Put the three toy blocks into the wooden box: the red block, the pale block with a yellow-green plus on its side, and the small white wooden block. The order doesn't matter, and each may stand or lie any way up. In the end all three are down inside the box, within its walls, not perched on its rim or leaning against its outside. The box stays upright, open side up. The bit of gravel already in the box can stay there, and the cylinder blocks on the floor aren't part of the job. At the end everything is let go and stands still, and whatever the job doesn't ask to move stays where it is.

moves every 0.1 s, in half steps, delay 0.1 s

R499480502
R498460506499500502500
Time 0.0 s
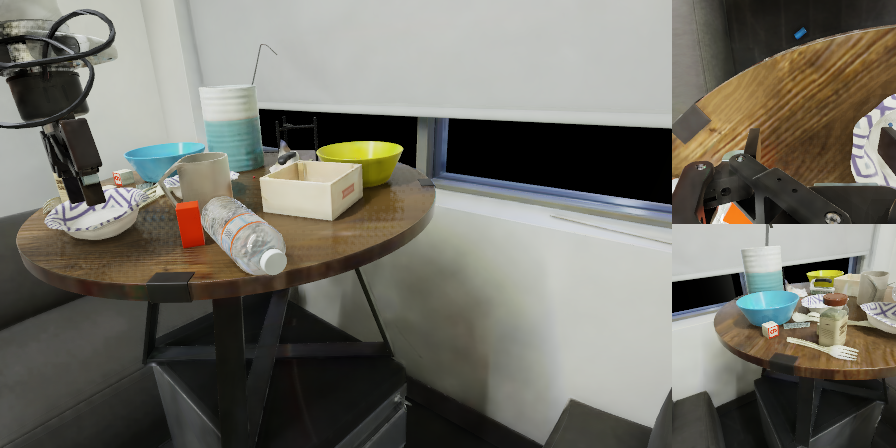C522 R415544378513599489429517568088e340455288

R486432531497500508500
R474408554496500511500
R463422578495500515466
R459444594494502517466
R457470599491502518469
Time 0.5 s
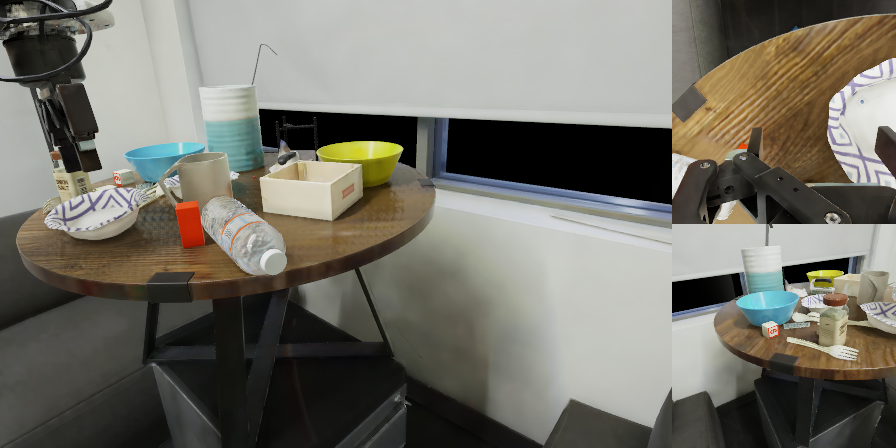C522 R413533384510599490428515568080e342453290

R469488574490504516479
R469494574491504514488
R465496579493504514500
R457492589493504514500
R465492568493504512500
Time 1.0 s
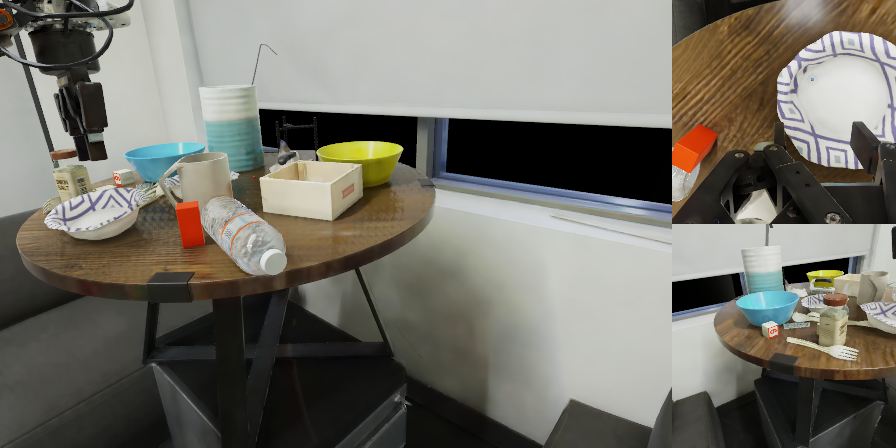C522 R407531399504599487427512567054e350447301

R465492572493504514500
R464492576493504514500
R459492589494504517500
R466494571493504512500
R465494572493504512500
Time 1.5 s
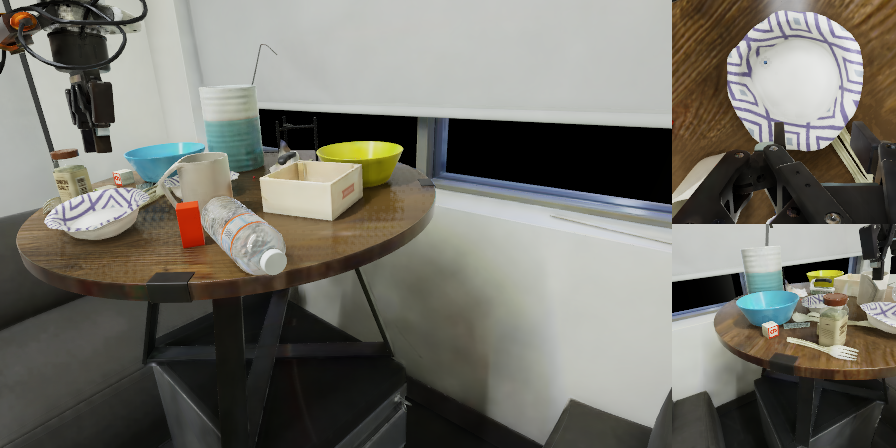C522 R402531412498599486426508567054e358445312

R463494578493504514500
R457492589492504516500
R464492570493504512500
R464498574493504514500
R462504576493504514500
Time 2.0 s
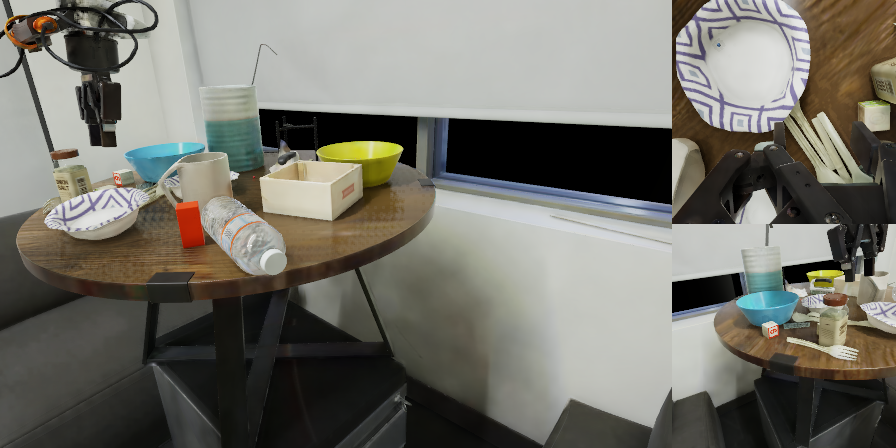C522 R397531425493598484426506567054e365444324

R459504579493504514500
R463504567493504512500
R466514552493504512500
R471520538493504512500
R473522526494504511500
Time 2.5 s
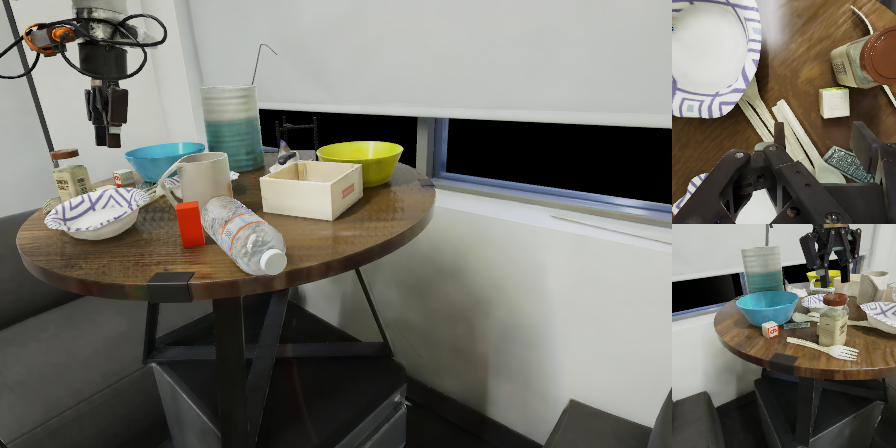C522 R391534437488598482426503567054e371446334

R475520521495504509500
R478516520495504507500
R479512518497506508500
R481512518498506506500
R482512519498504506500
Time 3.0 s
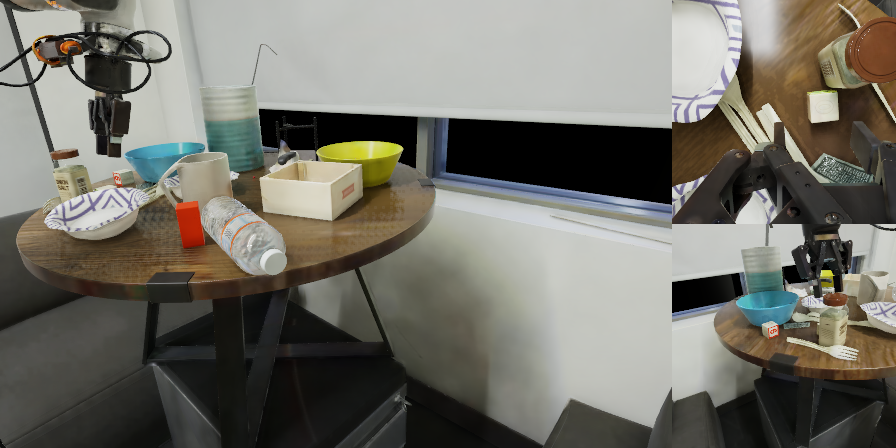C522 R389538439485597480426502567054e373447339

R482512519500504506500
R482510519500504506500
R486506516501504504500
R488500515
R489498513
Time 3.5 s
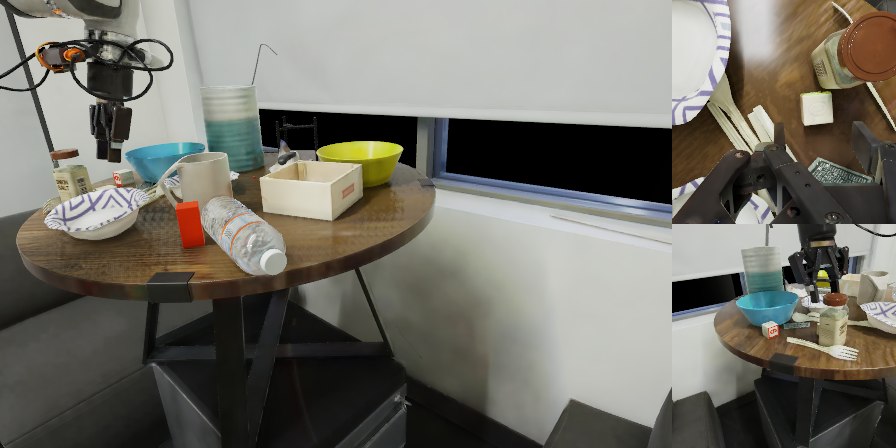C522 R388541440483596479426501567054e374448341

R490496511
R490496509
R490498509
R493498508
R494500506
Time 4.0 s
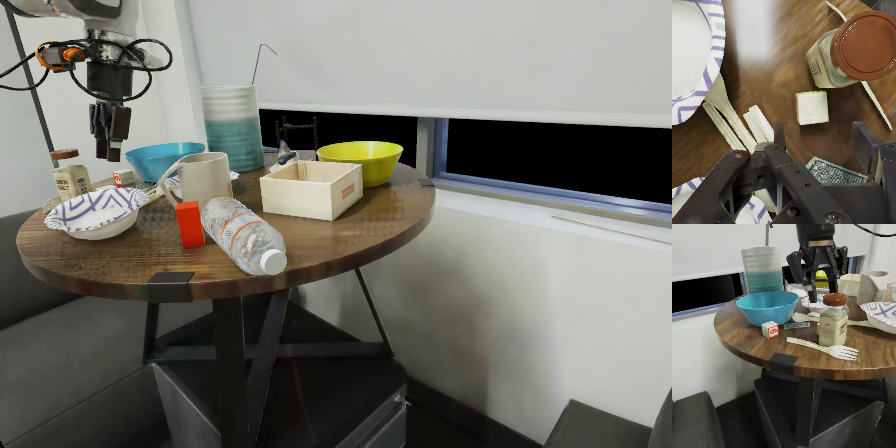C522 R387540441482596479426501567054e374448341

R497500503
hold
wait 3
R496524494500498500500
R493544491500496500500
R491558488500494500500
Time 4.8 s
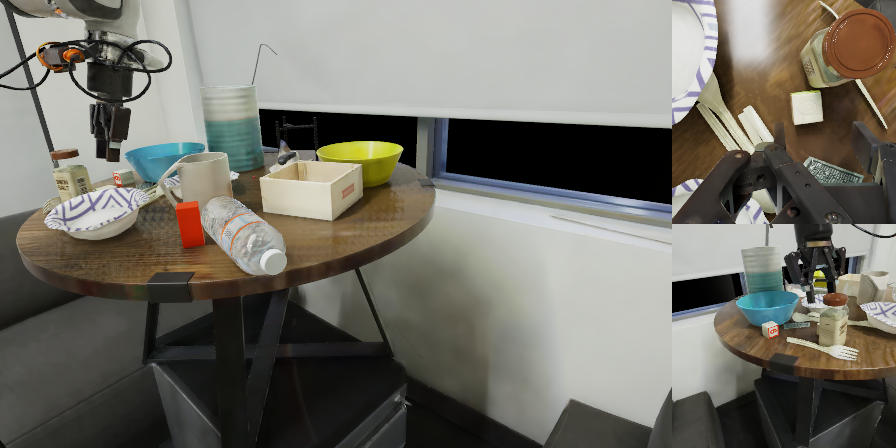C522 R386541442481596480427500568054e375448342

R492552486
R495546485500494500500
R497540486501492498500
R497536484501492498500
R499532485501492498500
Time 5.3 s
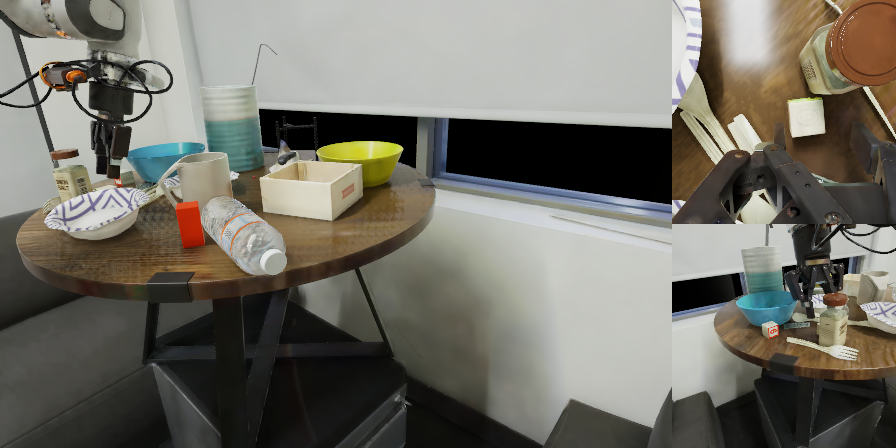C522 R384549442481596479426500568054e376449344

R501530485503490499500
R503528486503490499500
R503528486503490497500
R501526485501492496500
R501522485501492496500
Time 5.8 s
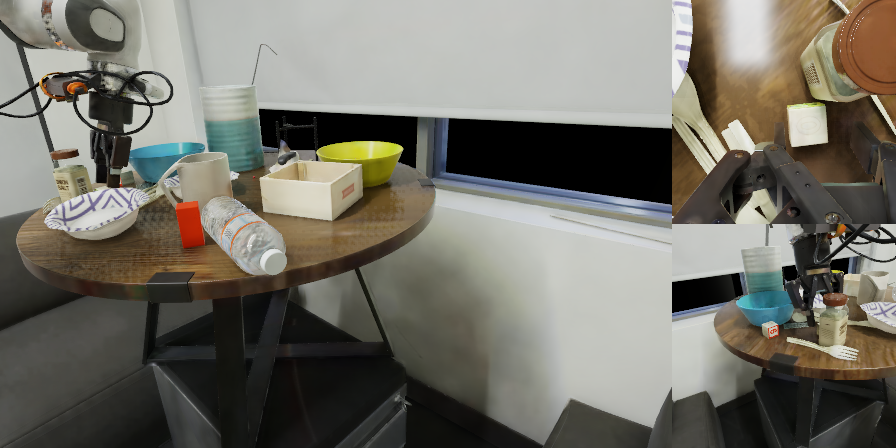C522 R383553441481596478426500567054e376449344

R503518486501492498500
R507512488501492496500
R509510488501492496460
R509508488501492496460
R509508488501492496460
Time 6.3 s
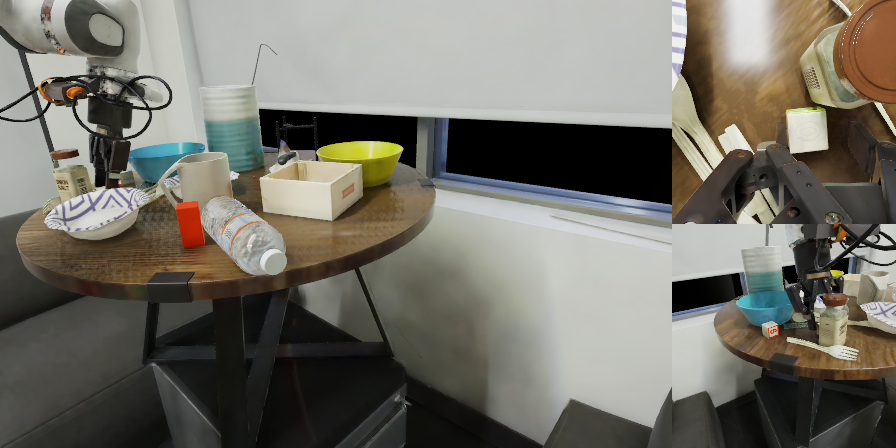C522 R382555441481596478425500566046e376449344

R509506488501494496460
R508504490501496496468
R508502490501496496471
R508502490501498498471
R505504491501498498471
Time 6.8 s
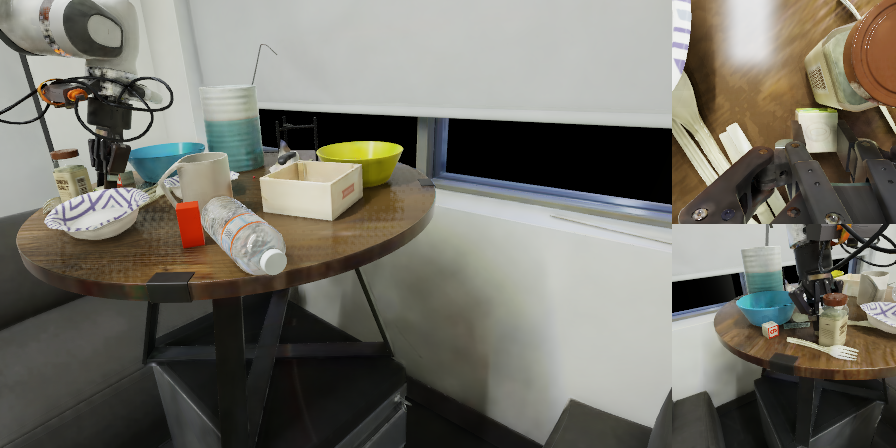C522 R383555440482596479423500564029e375449344

R505504493
R504504495
R503504497
R501504496
R501504496
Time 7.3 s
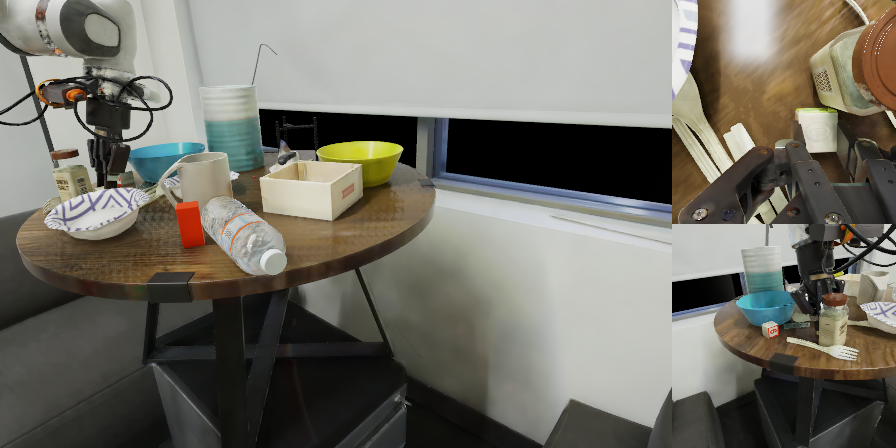C522 R383555440483596479423500563029e375448343

R501504498
R501502498
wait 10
R501486498
R501470498
R501442498
R498412499
R501372503
R504342506
R535338502501496503490
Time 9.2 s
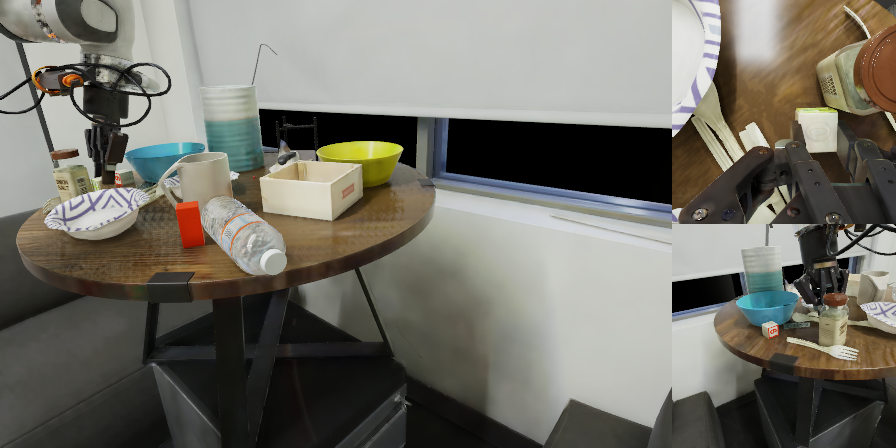C522 R385548438484596478423502563029e374448340

R565346496501494503490
R586388491501492504490
R595426490501492504490
R593454491499492504490
R565470498499494504490
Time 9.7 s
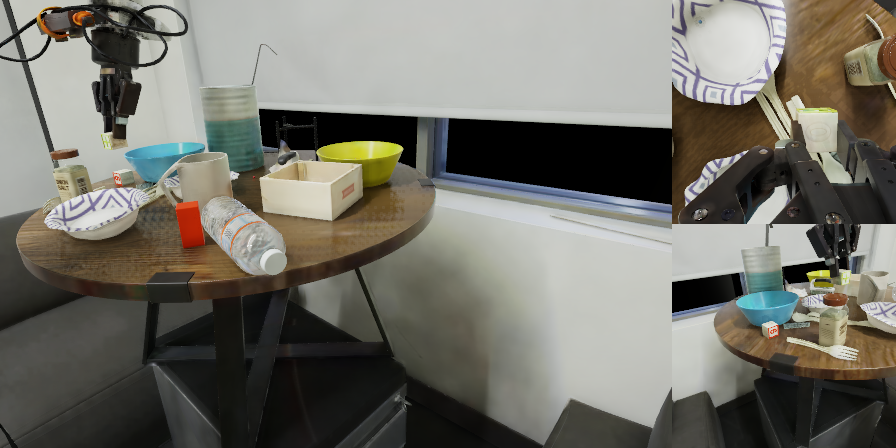C522 R399528434485597479421501561029e373446336

R561474501499494504490
R565476502499492504490
R579476499499492504490
R565476502499494504490
R569476504499494504490
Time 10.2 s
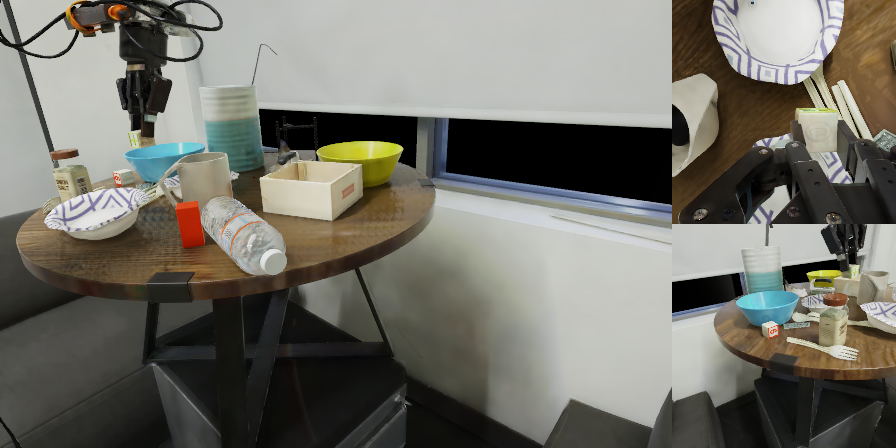C522 R413528430486596478418501558029e376447336

R573476503499492504490
R582476502499492504490
R568476506499494504490
R571478504499494504490
R575478504499494504490
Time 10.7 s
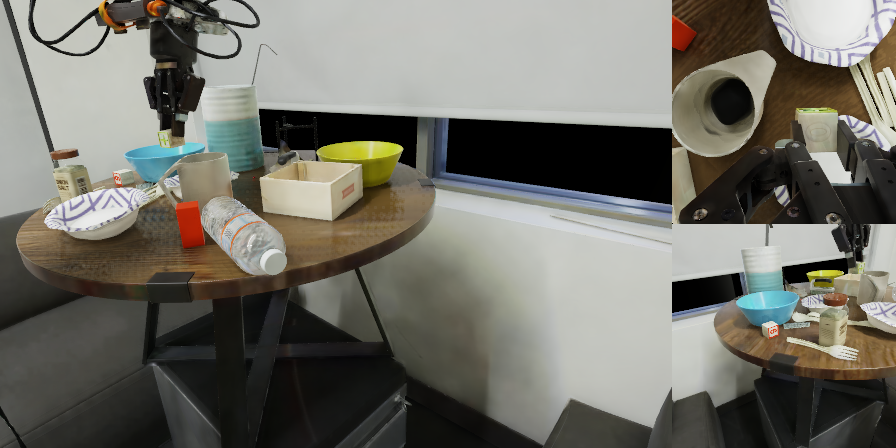C522 R428528426487596477416501555029e380448338

R584478503499492504490
R570476506499494504490
R572478507501494504490
R576478507501494504490
R586478504499494502490
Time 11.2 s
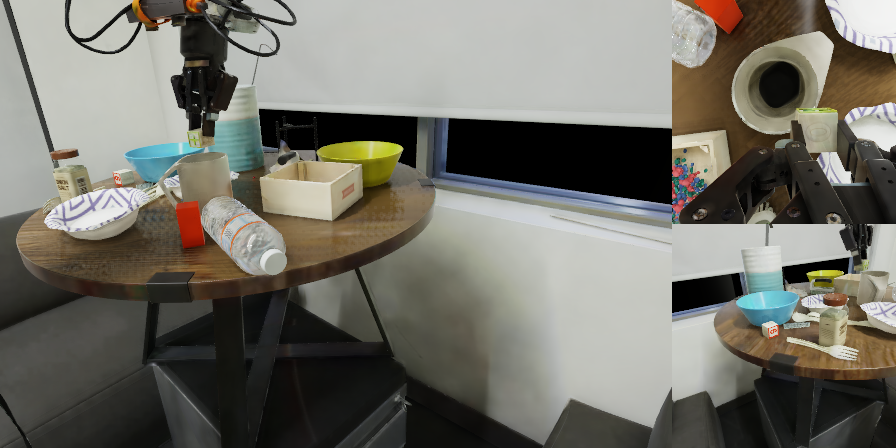C522 R442527422487596476414501551029e385449340

R572478507
R574480506499494504490
R579480505499494504490
R588480504501492504490
R574482508501494504490
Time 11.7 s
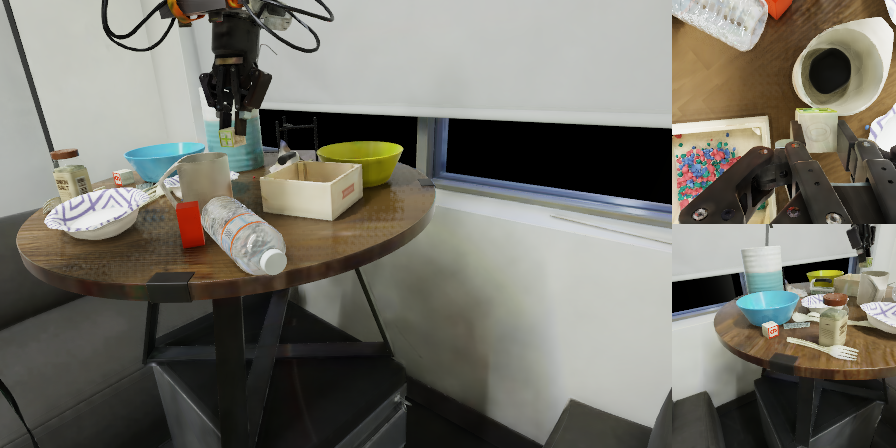C522 R457527419488596475412502548029e391452342

R576486507501494504490
R581490506499494502490
R585492506499494502490
R573492510
R560502511501496504490
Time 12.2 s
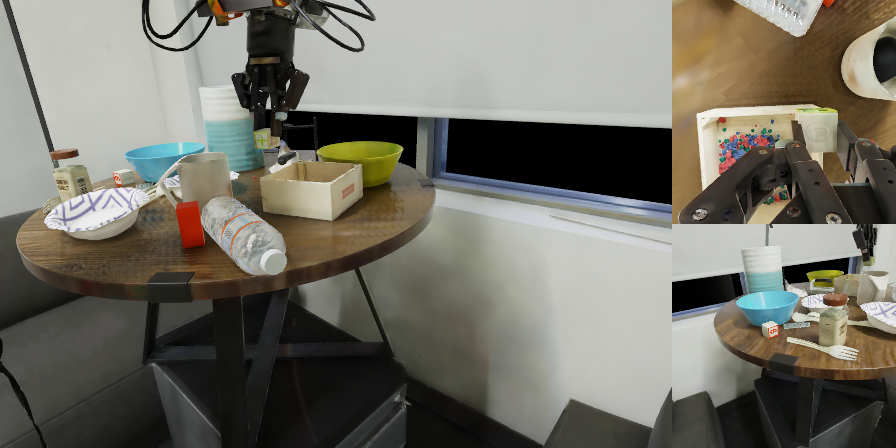C522 R471528415489596475410502545029e397455345

R546510515
R534514517499496502490
R530512517
R527508520
R526504522
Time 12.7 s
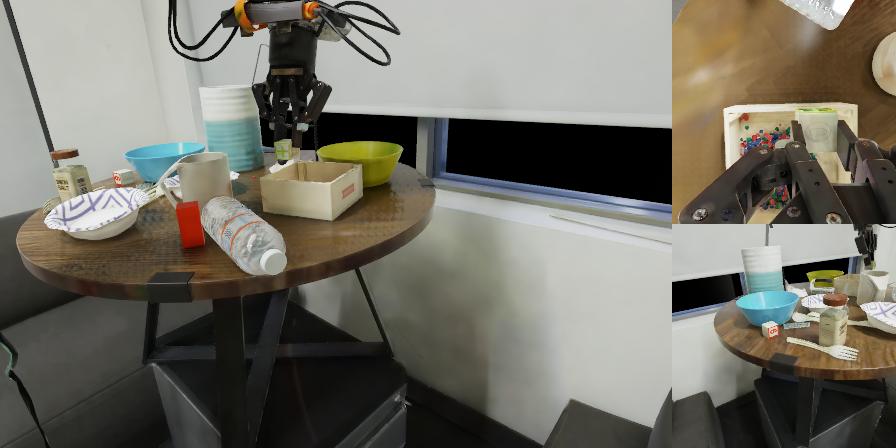C522 R478533413488596473410501543029e402458348

R526502522504498499490
R526502522
R524502522
R523502523
R519498524
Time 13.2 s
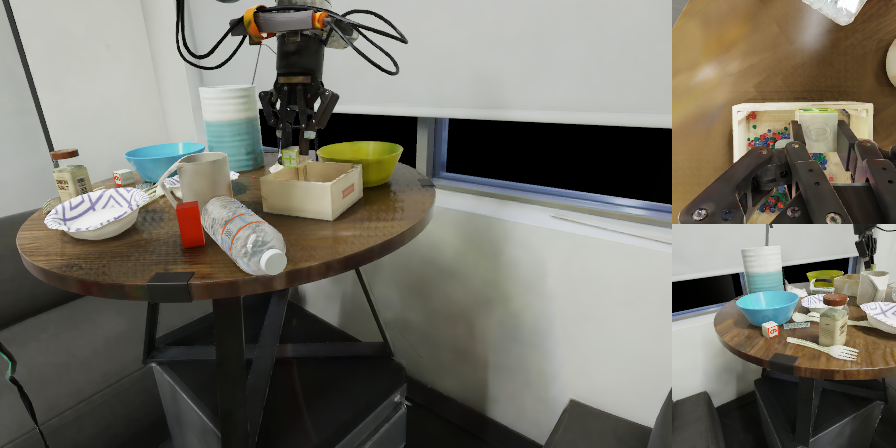C522 R481535412488596473409500542029e403459348

R516494525
R514490526
R512488526
R512488526
R512488526
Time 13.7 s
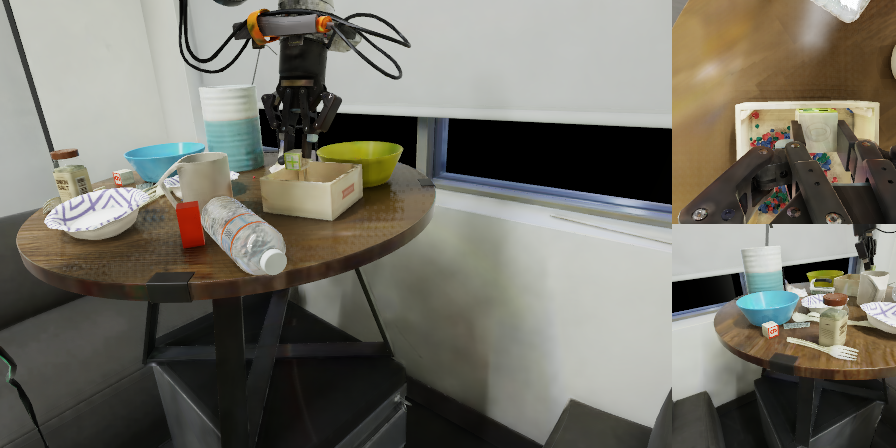C522 R482536412488596473409500542029e404460348

R511490523
R506490519
R500492513
R496492505
R494494500
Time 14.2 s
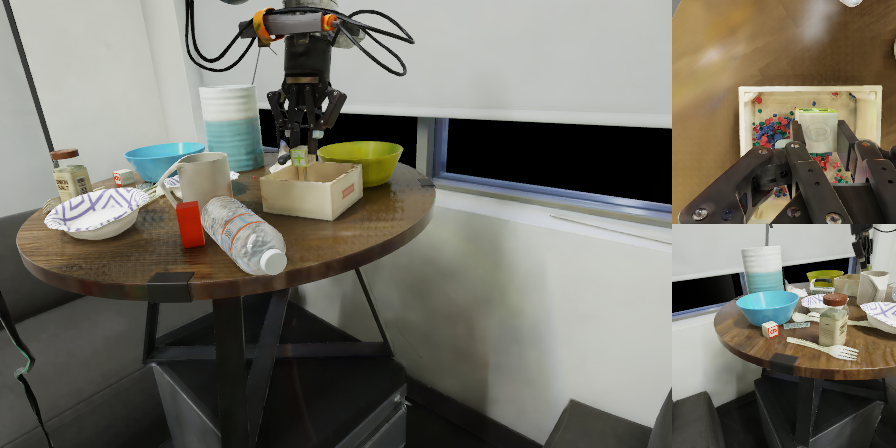C522 R484536416489596475409501541029e406461350

R494496498
R494500498
R496502499
R496502499
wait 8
R496530499500498500490
R496552499
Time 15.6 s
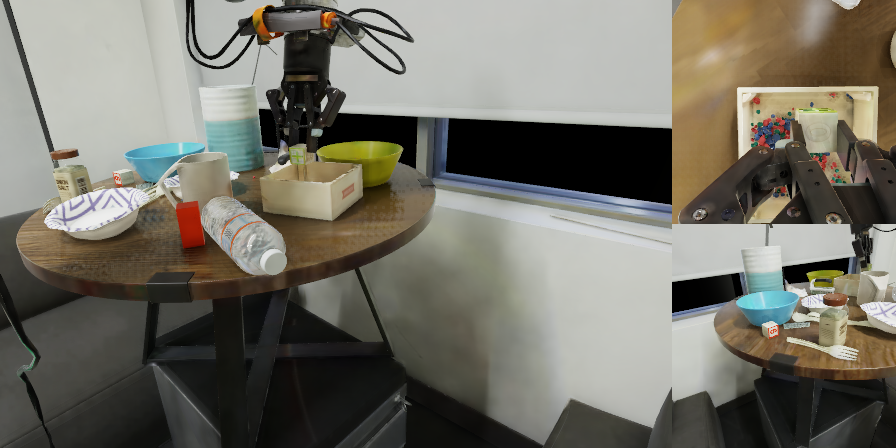C522 R483535415488596474409500541028e406462350

R500568500
R502554501
R504548501
R506538502
R508534501
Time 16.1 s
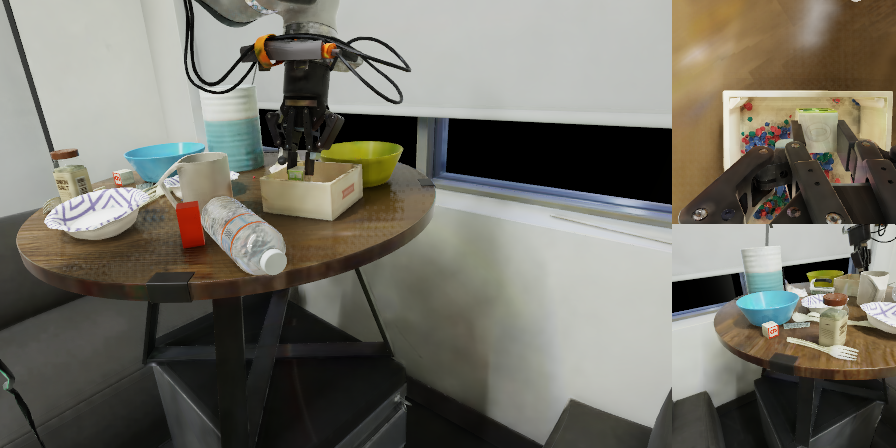C522 R482545415487596473409499540028e406462350

R508530501
R511528500
R511524500
R511524500
R513522500
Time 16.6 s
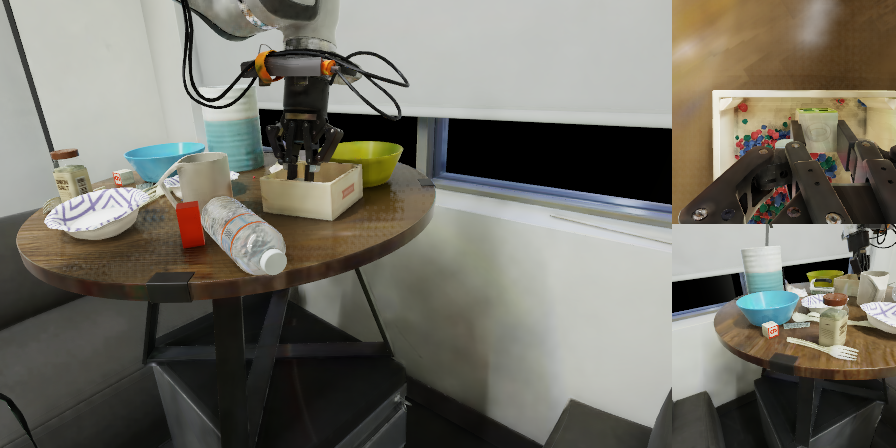C522 R481550415487596473408499540028e406462351

R513522498
R513516498
R513510498
R513506498
R513504498
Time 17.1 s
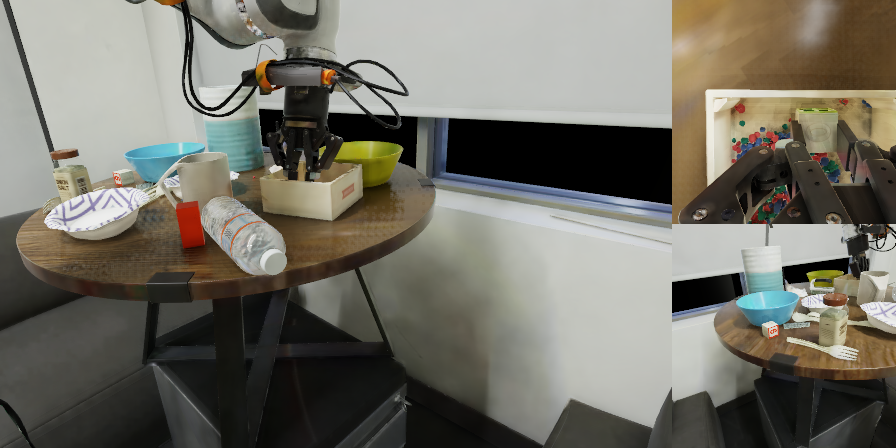C522 R481553416487596474408499540028e407463351

R511502498501500496514
R508502496501500498514
R503500497501500498514
R501498498498500499507
hold
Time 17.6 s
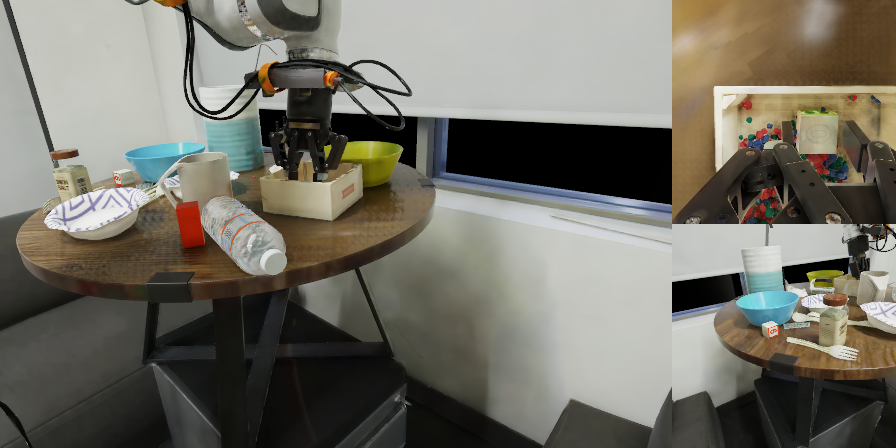C522 R483553416488596475409500541042e407463351

hold
hold
hold
hold
hold
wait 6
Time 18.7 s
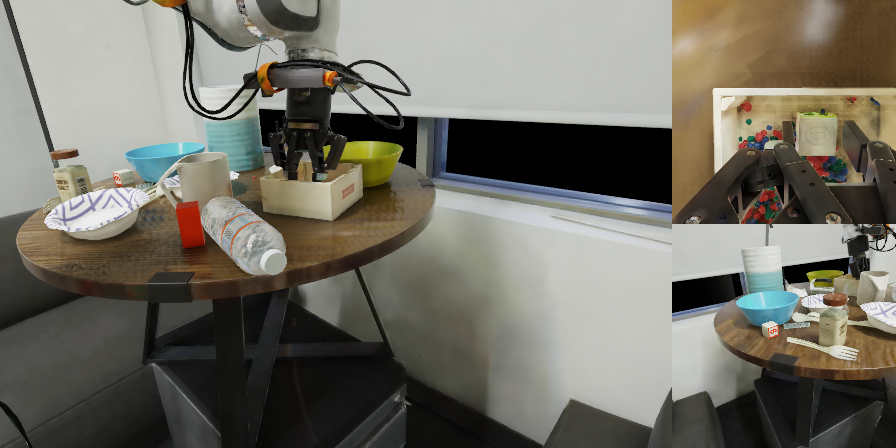C522 R483553415489596474409500541042e407463351

hold
R502484501
R501468503
R494446504
R486426508
R458418521508502496500
R433414531511506493500
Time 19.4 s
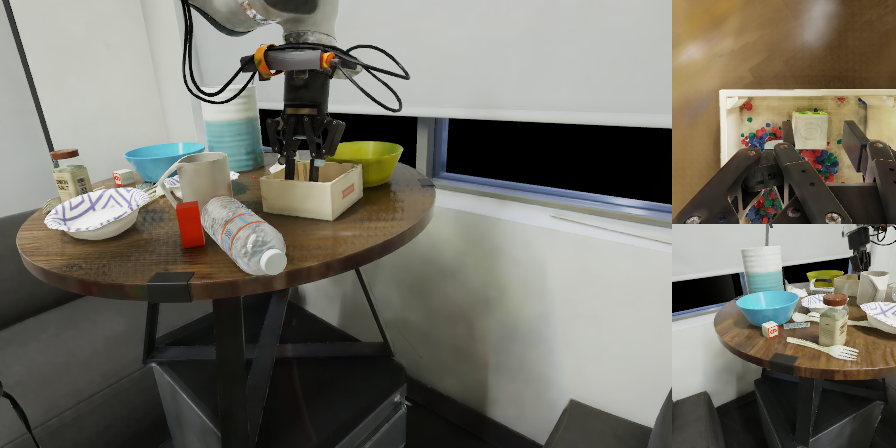C522 R482546416489596474409501541042e405461350

R412438538515508493516
R397464537515508495516
R392488533517508495513
R422504523514506497500
R422512521516508497500
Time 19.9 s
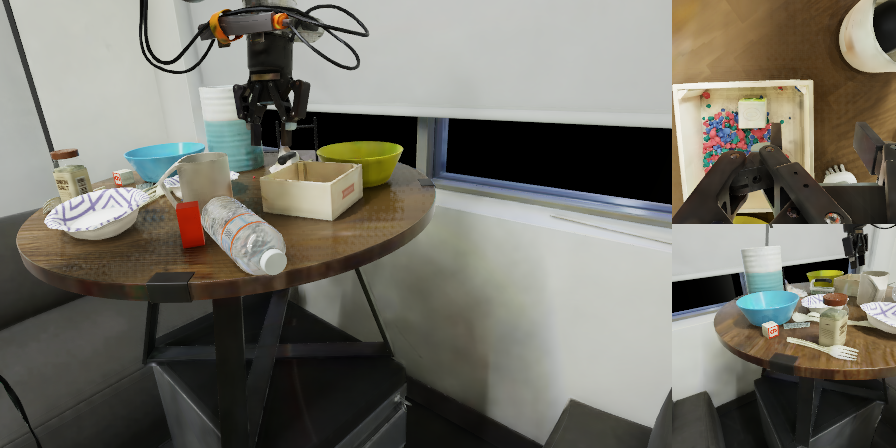C522 R468534423494598479410504544058e396455346

R421514524517508495500
R410514531518510496500
R425510524516508497500
R422508523516508497500
R418506526518508496500
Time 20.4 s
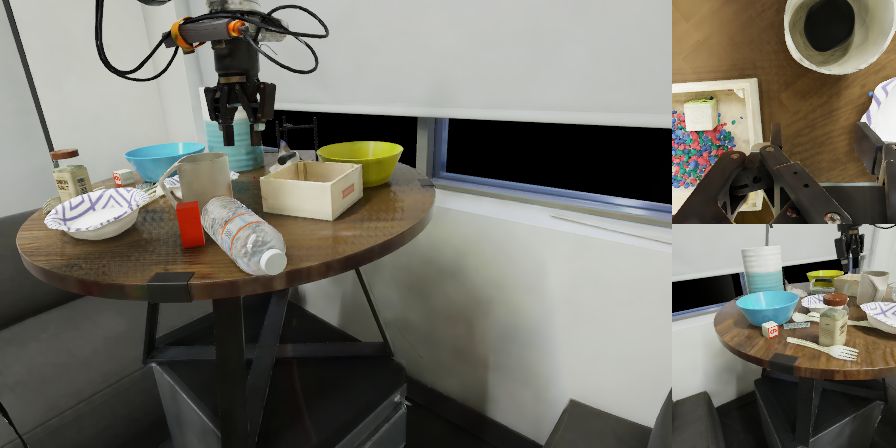C522 R455535429497599485412505547058e389451342

R410508531519508494500
R426508522516506497500
R422506521516508497500
R421506524518508496500
R413508530518510496500
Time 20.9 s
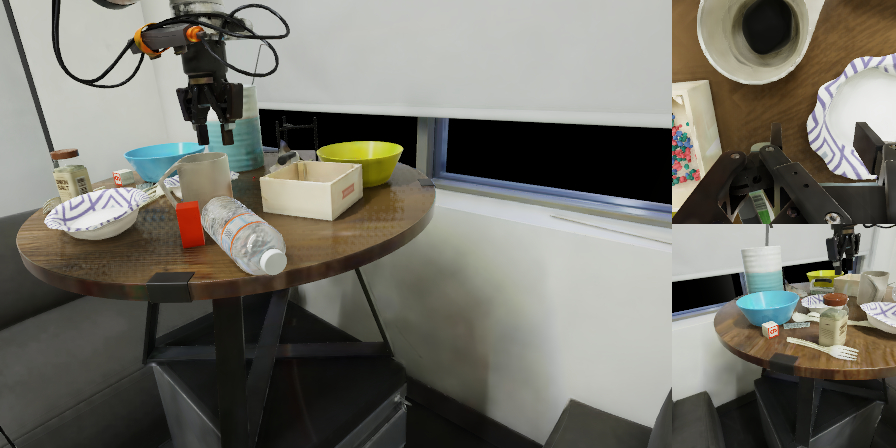C522 R442535435501600491414505550058e382448338

R428506523516508497500
R425506524516508497500
R423504525517508495500
R414506531518510496500
R430506522516508497500
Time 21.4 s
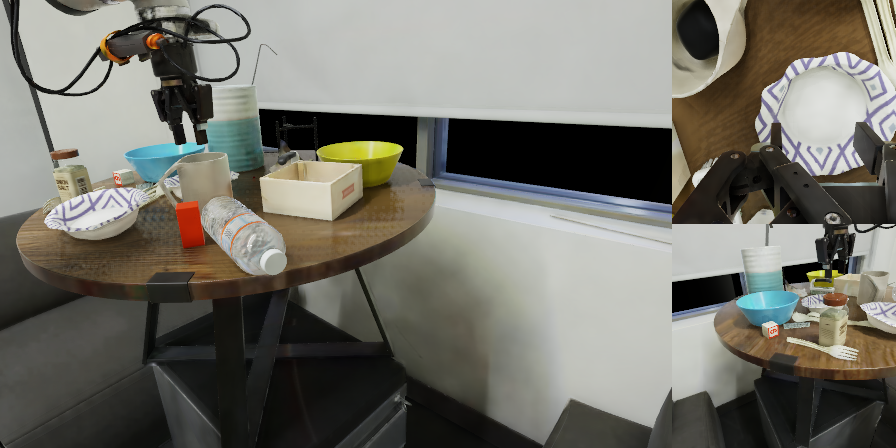C522 R428535441505600497416506554058e376446335

R428504523516508497500
R427504525516508497500
R417504529518508496500
R434504523515508499500
R430504522516508497500
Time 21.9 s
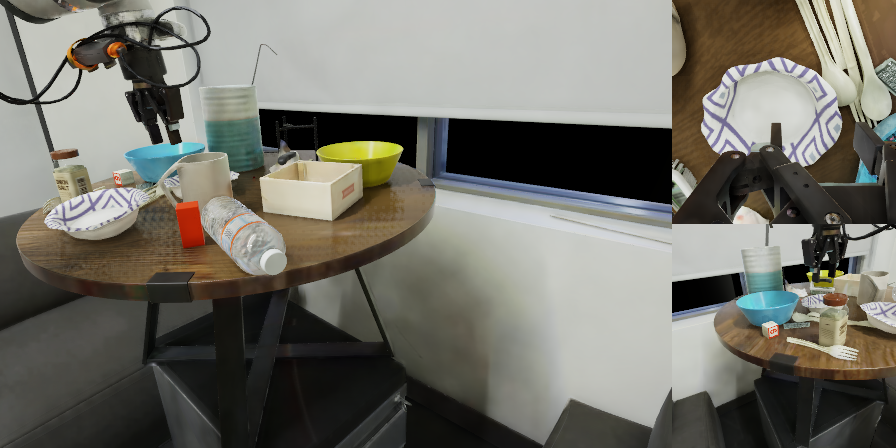C522 R414535447509600504418505557058e371445332

R432502524516508497500
R421502529517508495500
R439502520512506496500
R437502522513506494500
R438502524514508492500
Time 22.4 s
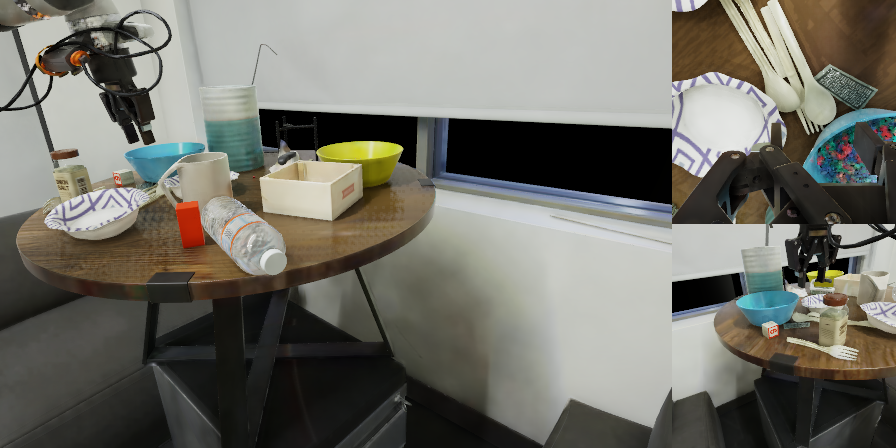C522 R399535452511599510420503560058e368445331

R429502532516508491500
R445504523514506492500
R442504524513506494500
R441506527514508492500
R438506531515508493500
